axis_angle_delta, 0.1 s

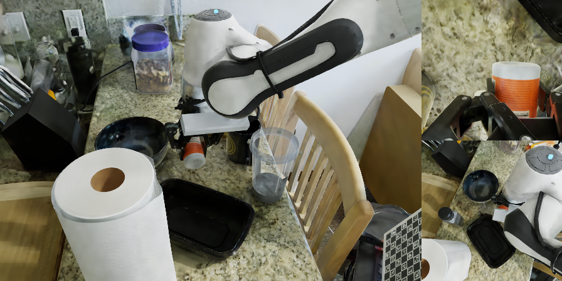R 622 13 58, 13 3 -99, 75 65 12, 51. Camera 321 582 628, 31 -71 -63, -91 -41 0

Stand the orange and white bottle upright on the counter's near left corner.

position: 0.1 -0.6 0.2; rotation: -1.00 0.08 0.05 1.4; gripper: 1.1
